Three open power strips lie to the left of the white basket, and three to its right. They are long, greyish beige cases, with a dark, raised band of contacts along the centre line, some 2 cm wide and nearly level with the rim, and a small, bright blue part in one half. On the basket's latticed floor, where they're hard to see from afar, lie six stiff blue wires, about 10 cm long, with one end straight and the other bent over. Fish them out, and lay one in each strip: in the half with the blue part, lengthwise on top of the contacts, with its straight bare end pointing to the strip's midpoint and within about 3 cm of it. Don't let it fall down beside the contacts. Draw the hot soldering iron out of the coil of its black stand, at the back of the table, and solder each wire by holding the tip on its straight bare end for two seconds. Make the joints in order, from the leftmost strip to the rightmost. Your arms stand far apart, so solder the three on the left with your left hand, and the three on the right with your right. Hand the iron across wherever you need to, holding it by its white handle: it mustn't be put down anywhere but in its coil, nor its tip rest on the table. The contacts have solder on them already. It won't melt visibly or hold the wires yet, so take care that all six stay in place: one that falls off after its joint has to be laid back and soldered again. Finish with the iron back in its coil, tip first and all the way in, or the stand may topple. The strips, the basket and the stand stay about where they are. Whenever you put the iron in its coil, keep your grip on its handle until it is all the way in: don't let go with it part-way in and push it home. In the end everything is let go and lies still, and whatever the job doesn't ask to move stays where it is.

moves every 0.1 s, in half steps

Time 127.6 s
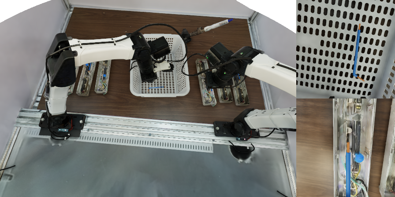C566 R573676342503599512600497506003 L504678349518598507516504401024

R510484512511508502498 L512516477494514499500
R507482515511506502498 L510510478494512499500
R507480515511504502498 L510508478494512499500
R507482515511504502498 L510508478494512499500
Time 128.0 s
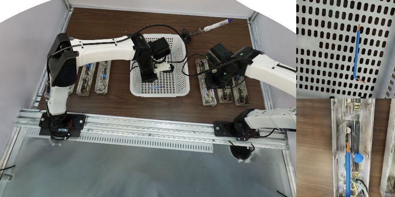C566 R574676342502599513600497504003 L505679349518598507514504401024

R508482513511504502498 L510508478494510499500
R506482513511504502498 L509506480494508499500
R504486509506502501498 L506504487496506499500
R501492506 L503500493
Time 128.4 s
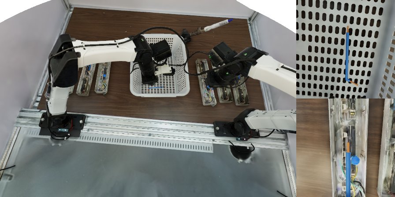C566 R575674343502599517600498503003 L506680346518598503510501400024

R499496504
R498496502
R496496503
R496496503
R496496503
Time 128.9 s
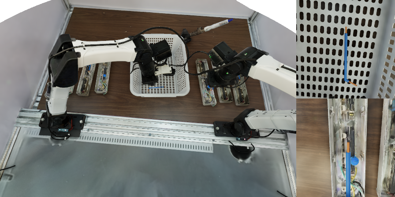C566 R575674343502599517600498503003 L506680346519598503509501400024

hold
hold
hold
hold
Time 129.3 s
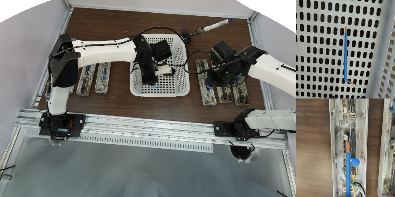C566 R574674344502598517600498503003 L506680346519598503509501400024

hold
R500520498 L503518504
R498540498 L507536503
R498558498 L511552504500502500500
R497570496 L511558504
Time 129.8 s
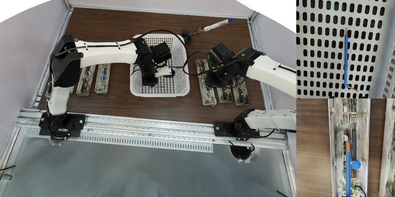C566 R574676344502599517600498503003 L506683346518598503509501400024

R497564496 L513552504
R494552501 L513538504
R494544501 L513528504
R494540499 L513522502
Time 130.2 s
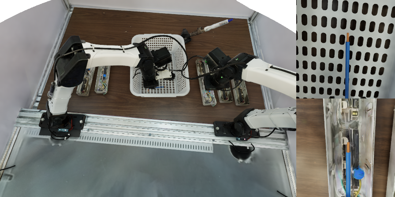C566 R574683344502599516600497502003 L507691347518598503509501400024

R497532496 L508518501
R499530494 L506520501
R499530492 L504520499
R500534490 L502522498
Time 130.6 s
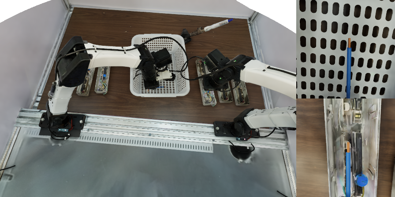C566 R574686345502598517600498502003 L508693347519598503509501400024

R502534489 L502520498
R502530489 L502518498
R500524490 L502512500
R502520489 L502508498
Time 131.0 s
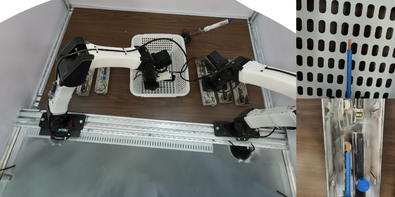C566 R574687345502598518600498502003 L508694347519598503509501400024

R502518489 L500506498
R504518487 L500506498
R504518487 L499506496
R504516489 L500506498
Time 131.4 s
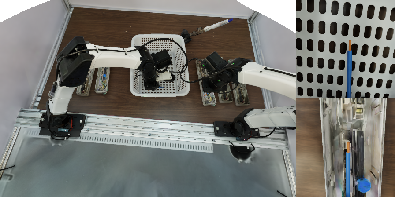C566 R574689344502599517600498502003 L508695347519598503509501400024

R501508494 L499506496
L500504498
L500504498
hold
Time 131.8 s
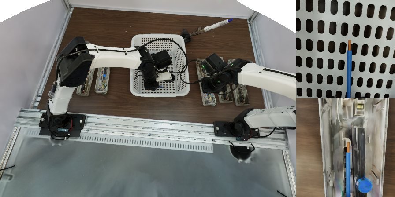C566 R574690344502599517600498502003 L508695347519598503509501400024

hold
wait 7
R500500500500498500514 L500502498500502500477
R500500500500498500512 L500502498500502500477
R500500500500500500510 L497502496498502500487
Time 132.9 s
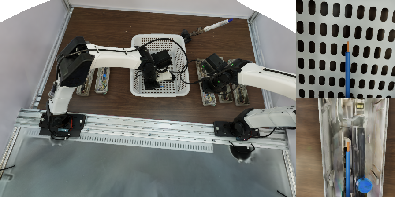C566 R574690344502599517600498502014 L509695348520598504508502400003

L497502494
L497502494
L497502494
R500486500 L495482495
R500472500 L495460495
R499442508502494498500 L487420496498486502498
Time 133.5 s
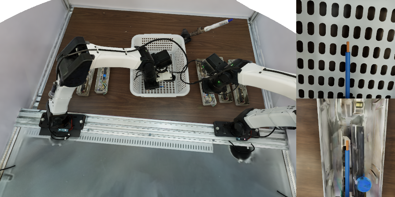C566 R574690343503599516600497502014 L508695347519598503508501400003

R497412519503490495500 L482380499498470500498
R491408540504478491500 L479356508502458498498
R497424549503470485500 L477340516505448493498
R505454540500468480500 L475350519509452492498
